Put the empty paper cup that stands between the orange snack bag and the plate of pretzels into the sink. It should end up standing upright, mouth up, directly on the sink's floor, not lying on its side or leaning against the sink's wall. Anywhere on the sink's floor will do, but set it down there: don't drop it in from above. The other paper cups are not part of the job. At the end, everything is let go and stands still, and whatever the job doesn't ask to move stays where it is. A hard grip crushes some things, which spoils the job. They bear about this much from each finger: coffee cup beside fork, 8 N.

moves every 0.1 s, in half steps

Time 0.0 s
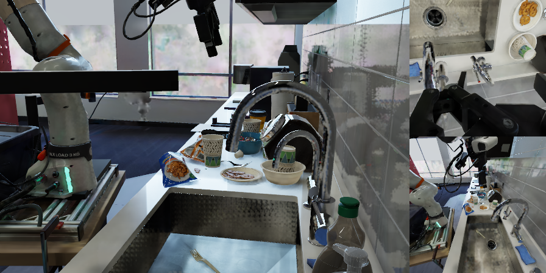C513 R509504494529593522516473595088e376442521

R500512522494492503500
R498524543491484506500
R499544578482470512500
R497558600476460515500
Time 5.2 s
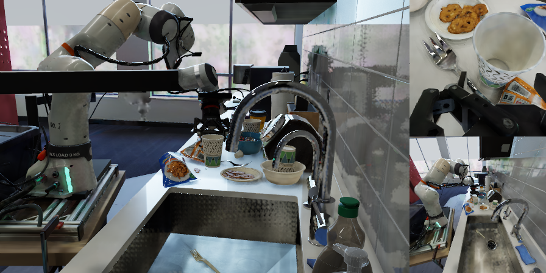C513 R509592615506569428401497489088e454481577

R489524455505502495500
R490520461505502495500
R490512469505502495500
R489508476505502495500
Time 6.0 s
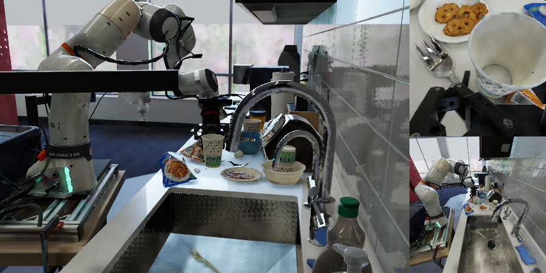C513 R509597610507569428401497488079e455480575

R490496490505502495500
R490498490
R490500490
R490502492
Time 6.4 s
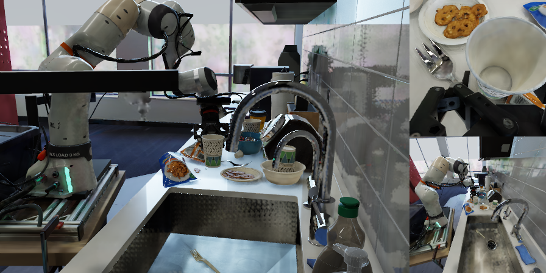C513 R509596609508571430401500489079e455477573

R493504495
R496504499
R498500498
R501494496
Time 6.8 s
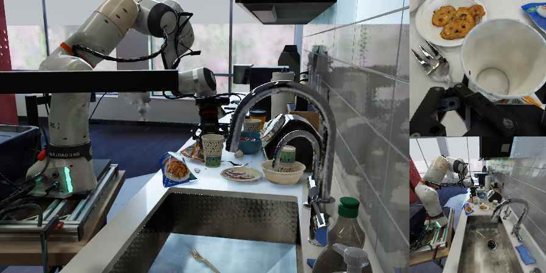C513 R508597608508571430401500489079e454476573

R504488491
R506482487
R505476483
R502472481
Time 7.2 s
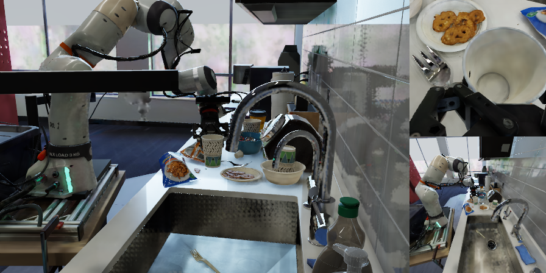C513 R508595606508570429401500490079e454475572

R503462485
R502452487
R500442492
R498434492
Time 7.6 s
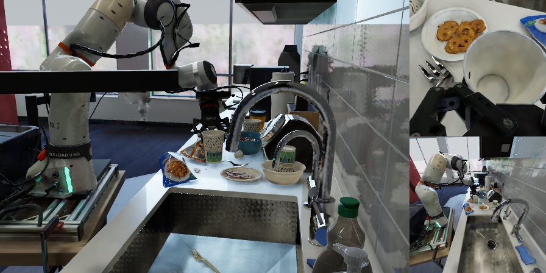C513 R509589604509571430401503490079e452470569

R496432491
R494434489497498507500
R492442489498500509500
R490450492498500509500
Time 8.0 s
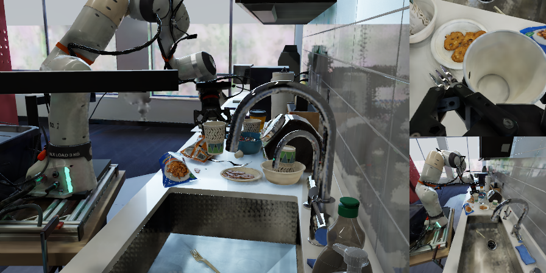C513 R510581603511571430401504489079e450466566

R489466494498502511500
R487480496500502510500
R485490499500502510500
R485494499498502511500
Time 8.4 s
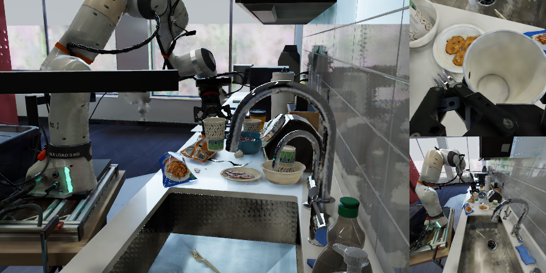C513 R510577602511571430401504488079e448464565

R488496500500502510500
R488494502500502510500
R492494502500502508500
R496494503
